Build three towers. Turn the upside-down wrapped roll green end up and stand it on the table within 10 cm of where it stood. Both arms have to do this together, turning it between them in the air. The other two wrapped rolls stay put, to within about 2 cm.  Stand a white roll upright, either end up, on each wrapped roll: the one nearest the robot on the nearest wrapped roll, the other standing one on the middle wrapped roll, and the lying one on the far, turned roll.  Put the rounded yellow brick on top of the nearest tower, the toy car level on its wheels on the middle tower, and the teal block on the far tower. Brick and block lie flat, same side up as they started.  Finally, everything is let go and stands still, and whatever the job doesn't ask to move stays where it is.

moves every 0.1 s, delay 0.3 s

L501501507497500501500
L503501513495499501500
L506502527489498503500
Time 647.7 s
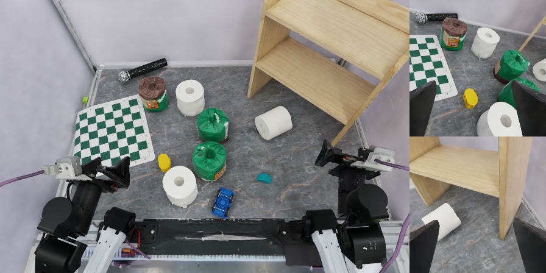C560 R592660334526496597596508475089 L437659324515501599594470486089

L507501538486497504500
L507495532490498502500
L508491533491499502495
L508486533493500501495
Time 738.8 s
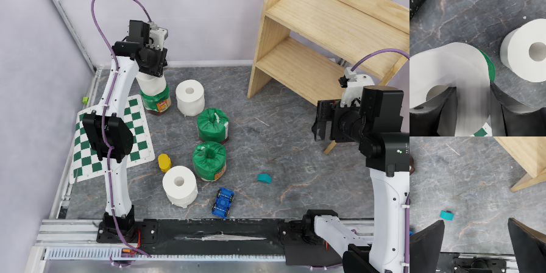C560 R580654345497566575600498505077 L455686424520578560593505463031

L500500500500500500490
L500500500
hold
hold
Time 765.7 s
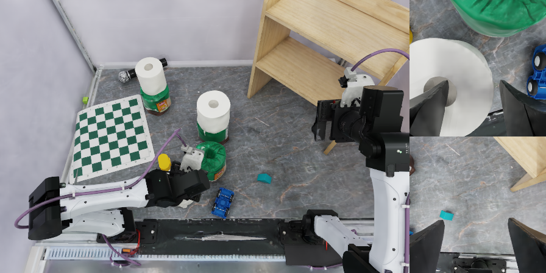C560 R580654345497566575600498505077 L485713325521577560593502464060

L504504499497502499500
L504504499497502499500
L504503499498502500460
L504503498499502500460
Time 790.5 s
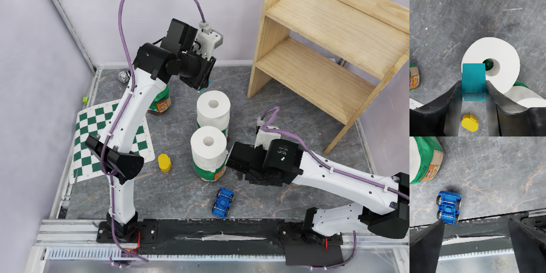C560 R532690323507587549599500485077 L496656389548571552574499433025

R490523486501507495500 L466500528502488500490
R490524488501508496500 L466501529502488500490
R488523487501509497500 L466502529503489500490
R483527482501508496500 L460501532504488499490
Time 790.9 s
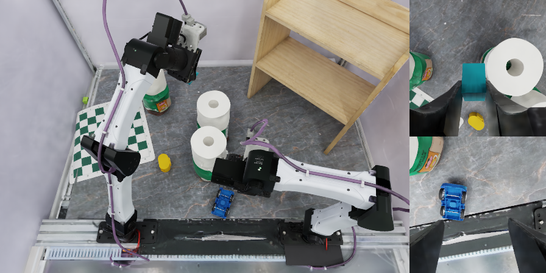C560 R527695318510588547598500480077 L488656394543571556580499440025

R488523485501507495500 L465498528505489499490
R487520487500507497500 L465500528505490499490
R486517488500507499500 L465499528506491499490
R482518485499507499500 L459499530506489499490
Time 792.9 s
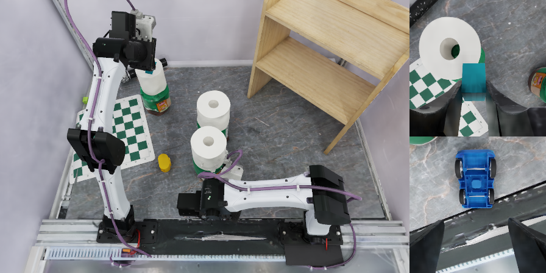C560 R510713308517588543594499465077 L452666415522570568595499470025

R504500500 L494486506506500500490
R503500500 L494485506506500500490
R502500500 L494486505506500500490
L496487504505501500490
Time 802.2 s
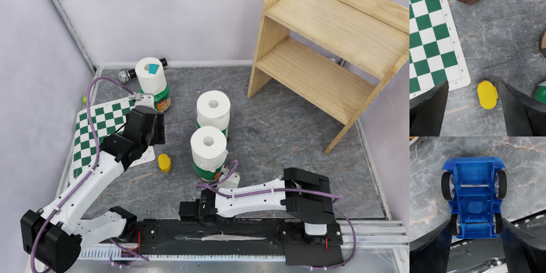C560 R511731311521585548594497466056 L453692362497563577600503501060

L501521489507486499500
L500517493508487500500
L500515494508488500500
L501517492507489501500
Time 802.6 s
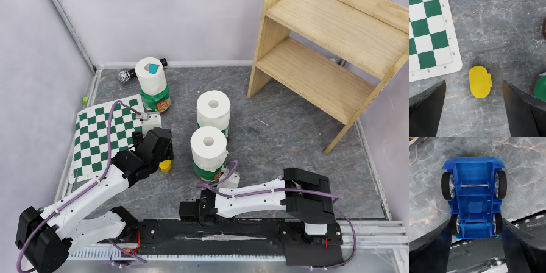C560 R511731311521585548594497466056 L458703352492562578600503507067

L502516492506491501500
L499515495505490502500
L496514497504491503500
L495514497504492504505
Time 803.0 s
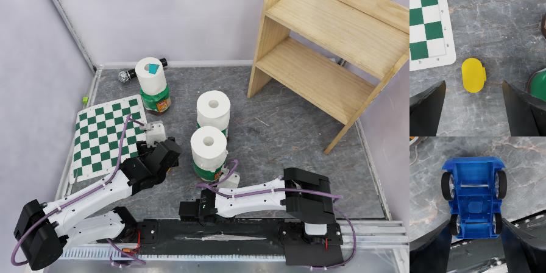C560 R511731311521585548594497466056 L460705350490558581599501512067

L494514496504493504505
L494513496504494505500
L495513496503494505500
L494512497503494505500
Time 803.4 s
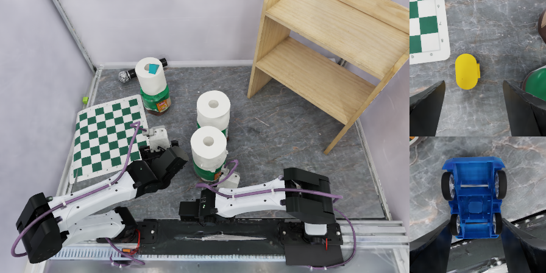C560 R511731311521585548594497466056 L463708348488556582599499515070

L492511498503494505500
L489509499502495506500
L488508500502495506500
L488508500501496507500
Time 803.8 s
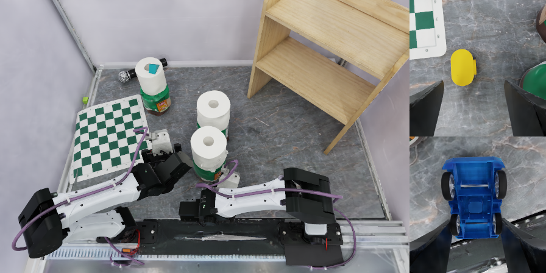C560 R511731311521585548594497466056 L465709347488555583599497516071

L488508500501496507500
L488508500501496507500
L490507500501497506500
L493504500501498504500
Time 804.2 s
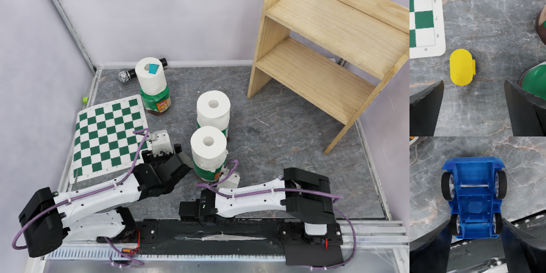C560 R511731311521585548594497466056 L464709346487554583598497518071

L496501500
hold
hold
hold
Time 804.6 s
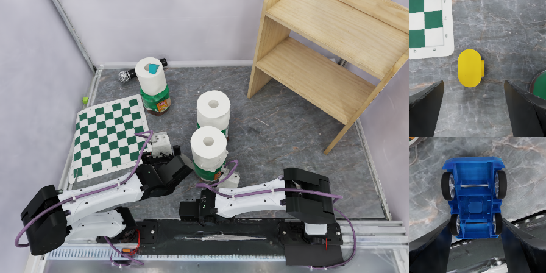C560 R511731311521585548594497466056 L462711346481553583598502520071

hold
R500495500 L500503503
R501490500 L499506507
R501478500 L497514515
R499466500 L496520522
R496454500 L499527523500503498500
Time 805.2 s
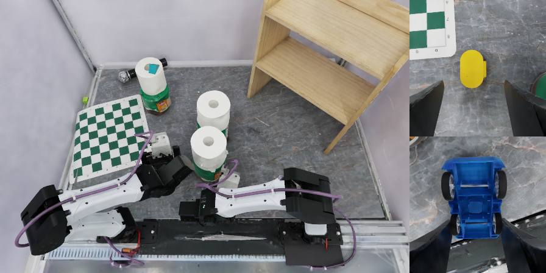C560 R511731311521585548594496466056 L461712346481552583598503521071

R495446500500500503490 L505529521500505497500
R501442500500497503490 L512527516501506495500
R506441500501494503490 L515524513502506494500
R508456499501495502490 L515513510503505494500
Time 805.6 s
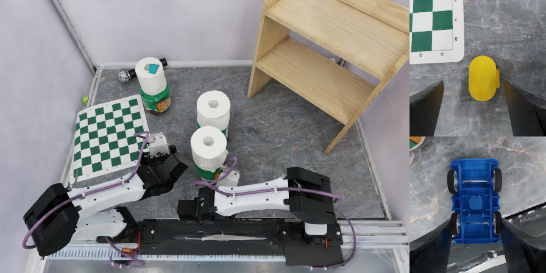C560 R511725311523585548594494466056 L456720350476553582597507524071

R510455500501490502490 L514506510503504494500
R510454501502486503490 L513501509503503494500
R509453501503484504490 L510502508502503495500
R508446503503482506490 L507503505500503497500
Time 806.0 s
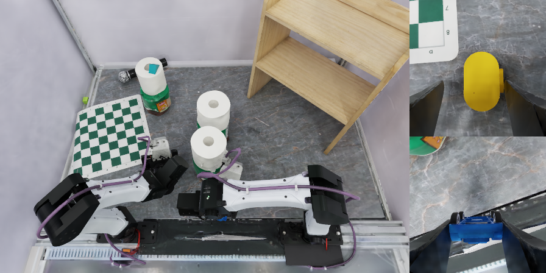C560 R511711311519585548595497468056 L457729351478553582597507521071

R507444505504481506490 L507501504500503497500
R507445506504480506490 L507499505500503497500
R508445509505480505490 L507499504500502497500
R509445511505480505490 L506499504500502498500
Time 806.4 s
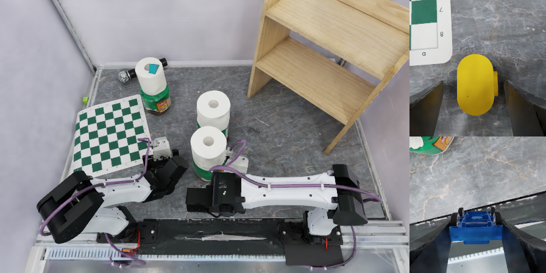C560 R514700311511585551598500480056 L458729352480552583598504521071

R510444513505481505490 L505500503
R507458512505486504490 L504499503
R508458513505486504490 L503499502
R507457514506485504490 L502498501
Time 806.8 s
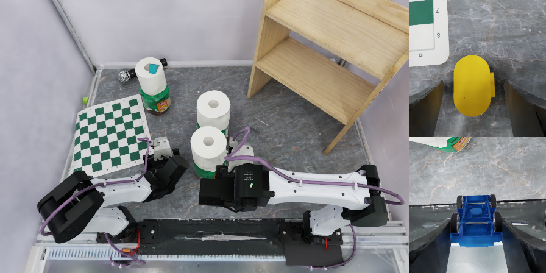C560 R517684312495584554600506500056 L459729353482552583598503520071

R507450518506484506490 L501498501
R505457514505487507490 L501498501
R505458515505485506490 L501498501500500499460
R503459517506483506490 L501498501500500499460
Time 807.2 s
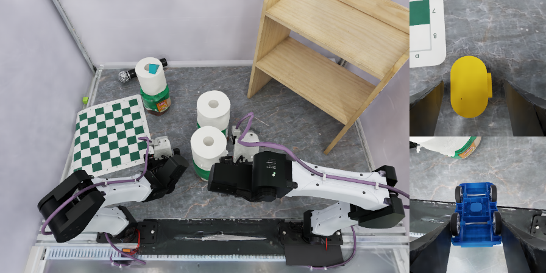C560 R520674316488582556599506512056 L459729353483553583598503519071

R501454521506482506490 L501499501500500499460
R496453527508480507490 L501498501500500500460
R491453531509479508490 L500498501500500500460
R487458532510478508490 L500498501500500500460
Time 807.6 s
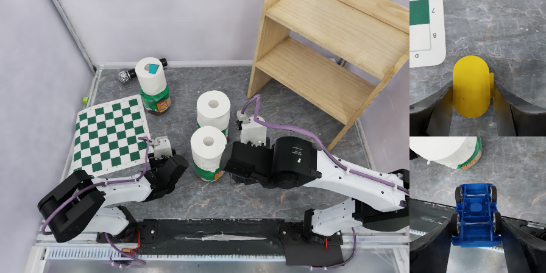C560 R523666321483580558598505521056 L459730353483553583598502519042

R481464537510479508490
R475469541511479508490
R471473544511479508490
R469479547512480508490
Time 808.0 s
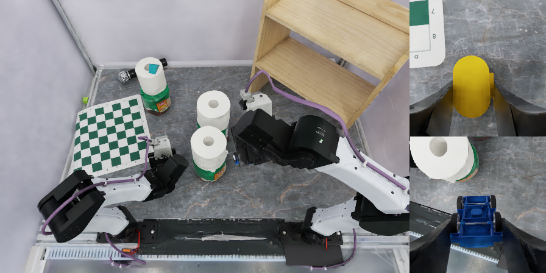C560 R526657330476577559594504534056 L460729353483553583598502519042

R469480548512481509490
R469480548513483509490
R471485549512484509490
R472487547512485509490
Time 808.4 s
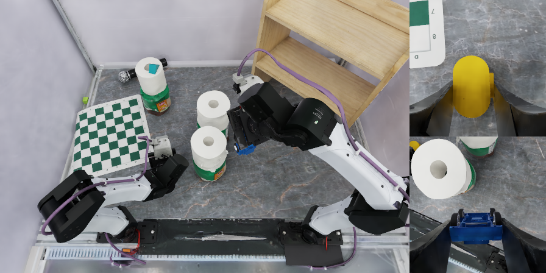C560 R523656344469575559589500546056 L459729353483553583598503519042

R475486543512487510490
R477484531511489510490
R479486526509490509490
R480488524508491508490
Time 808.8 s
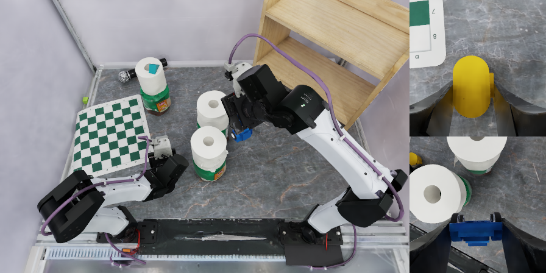C560 R521658355465573558585498553056 L459729353483553583598503519042

R483490525508492508490
R484490524508493508490
R484488521508493509490
R484486518508493509490
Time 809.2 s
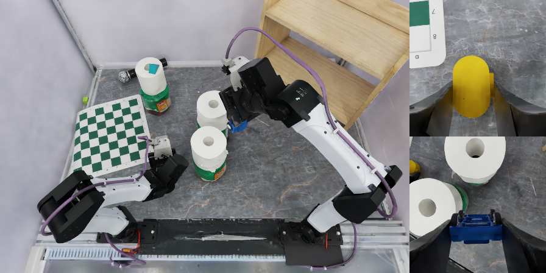C560 R519659361462572559582497557056 L459729353483553583598502519042

R484487518508494508490
R485488518507494508490
R485489518507494508490
R486488517507495508490
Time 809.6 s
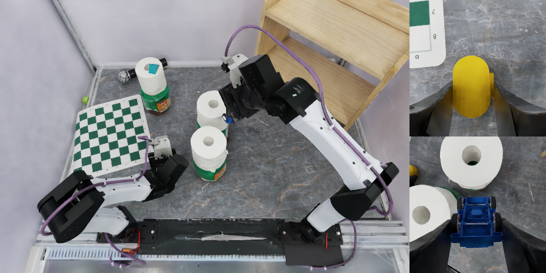C560 R519661365461571559581496558056 L459729353483553583598502519042

R486486514507495508490
R485485512507495508490
R486484511507495508490
R486484511507496508490
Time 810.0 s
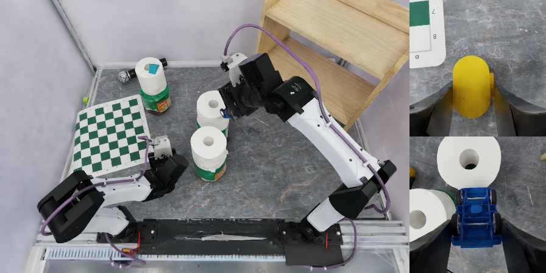C560 R519662367460571559581496559056 L459729353483553583598502519042

R486484510506496508490
R487484510506496508490
R488485510506497508490
R490486508506497506490
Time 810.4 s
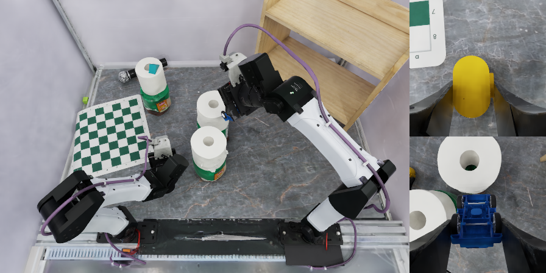C560 R519662367460570559580496560056 L459729353483553583598502519042

R492488506505498505490
R495492503503499503490
R498495502
R500497500
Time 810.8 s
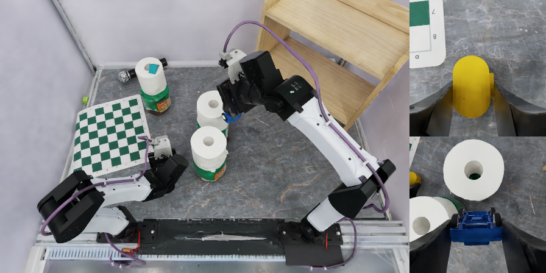C560 R516660369455567559579498562056 L459729353483553583598502519042

R501498500
R501498499
R501498499
hold
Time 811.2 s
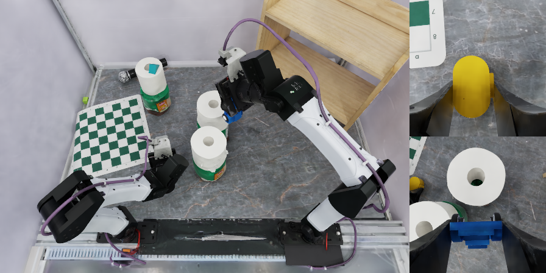C560 R515659370453565560578498563056 L459729353483553583598502519042

R501498500
hold
hold
hold
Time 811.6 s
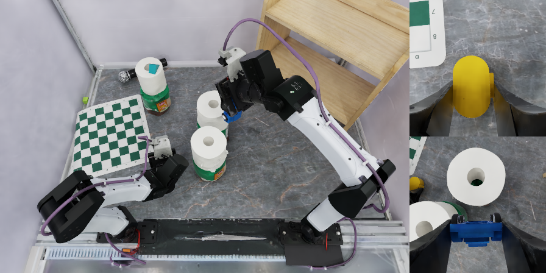C560 R515659370453564560578498563056 L459729353483553583598502519042

R501501499
R502502499
R501502499
R501502499
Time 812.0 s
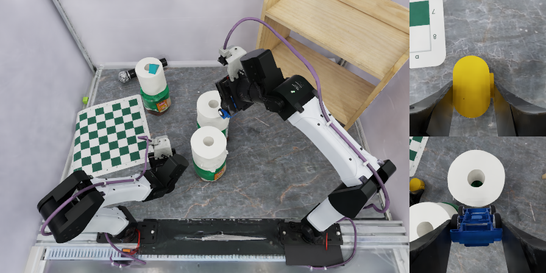C560 R515658370453564561578498563056 L459729353483553583598502519042

R501502499
hold
hold
hold
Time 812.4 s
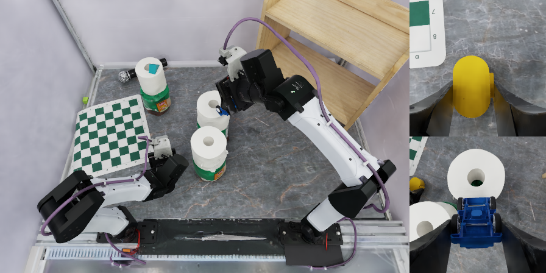C560 R515658370453564560578498563056 L459729353483553583598502519042

hold
hold
hold
hold
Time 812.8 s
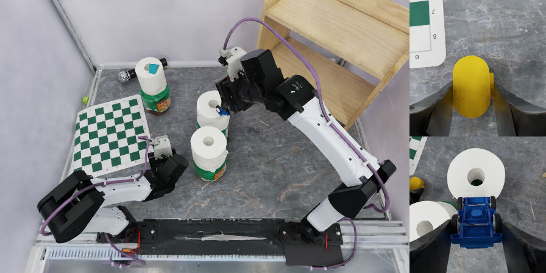C560 R515658370453564560578498563056 L459729353483553583598502519042

hold
hold
hold
hold
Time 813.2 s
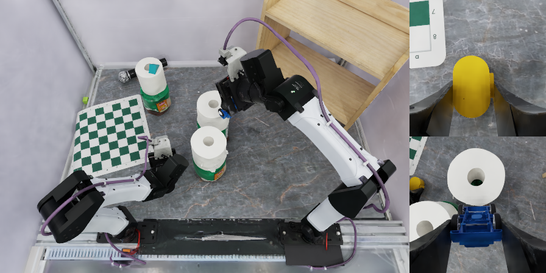C560 R515658370453564560578498563056 L459729353483553583598502519042

hold
hold
hold
hold
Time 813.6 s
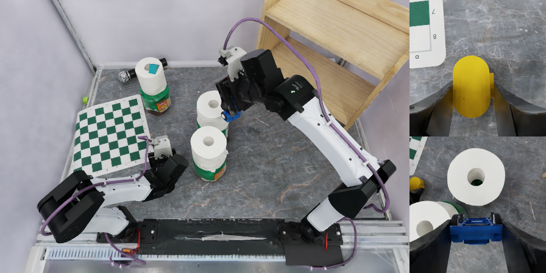C560 R515658370453564560578498563056 L459729353483553583598502519042

hold
hold
hold
hold
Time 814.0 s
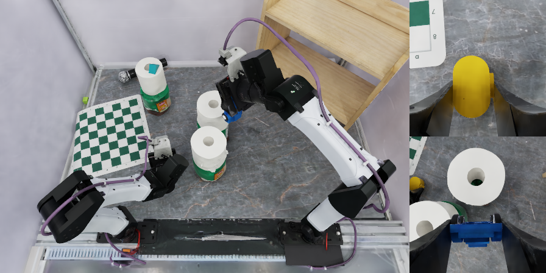C560 R515658369453565560578498563056 L459729353483553583598502519042

hold
hold
hold
hold
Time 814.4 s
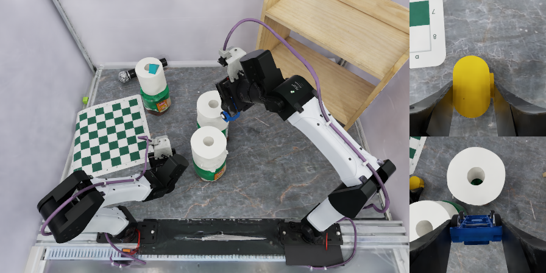C560 R515658369453565560578498563056 L459729353483553583598502519042

hold
hold
hold
hold
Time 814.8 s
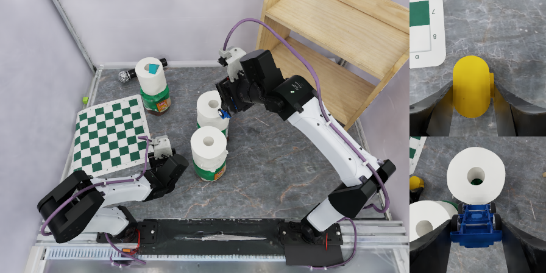C560 R515658369453565560578498563056 L459729353483553583598502519042

hold
hold
hold
hold
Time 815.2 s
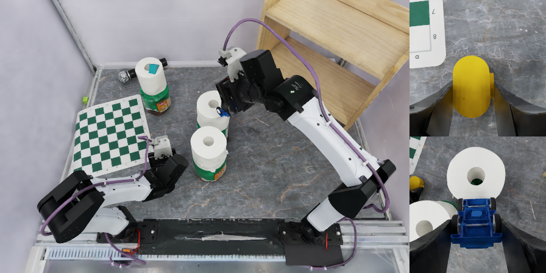C560 R515658369453565560578498563056 L459729353483553583598502519042

hold
hold
hold
hold
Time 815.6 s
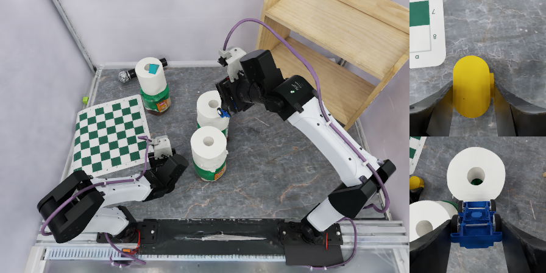C560 R515658369453565560578498563056 L459729353483553583598502519042

hold
hold
hold
hold
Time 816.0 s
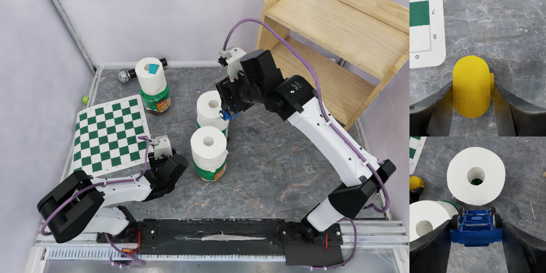C560 R515658369453565560578498563056 L459729353483553583598502519042

hold
hold
hold
hold
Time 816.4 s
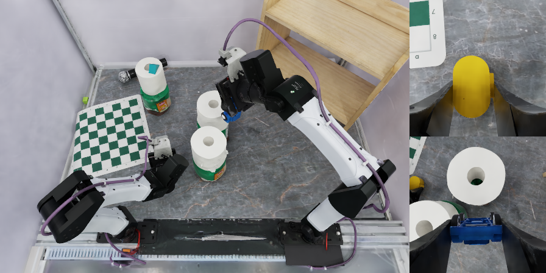C560 R515658369453565560578498563056 L459729353483553583598502519042

hold
hold
hold
hold
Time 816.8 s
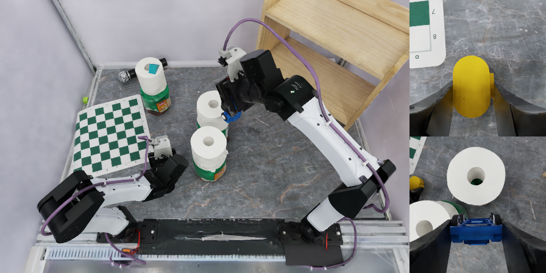C560 R515658369453565560578498563056 L459729353483553583598502519042

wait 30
R499503501
R498507502
R496514504
R494518506
R489516511
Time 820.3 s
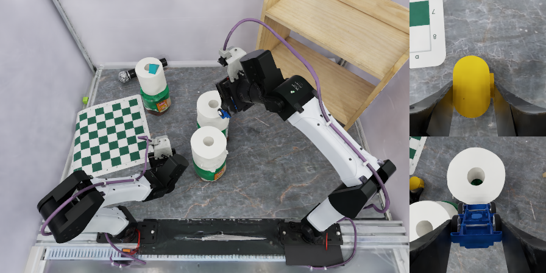C560 R515659370453565560578498563056 L459729353483553583598502519042

R486511516
R481505521
R477508526
R475508528
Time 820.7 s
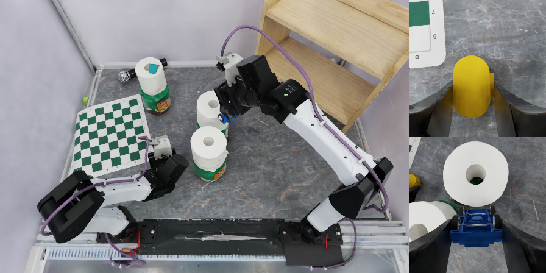C560 R514664371453565560578498563056 L459729353483553583598502519042

R475502528
R477500526
R479500524
R480505522
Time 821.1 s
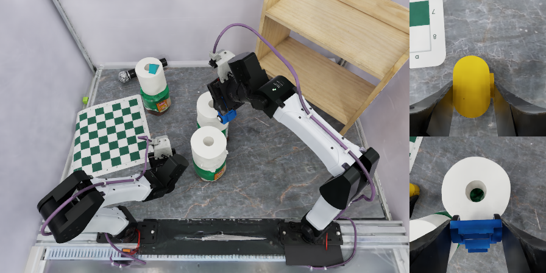C560 R509668377454566559578498563056 L459729353483553583598502519042

R481508521
R482510519
R483510518
R487506513
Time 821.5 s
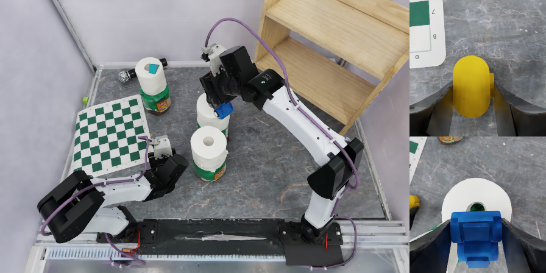C560 R504669383453565560578499563056 L459729353483553583598502519042

R489507510
R491507508
R491508508
R493513506
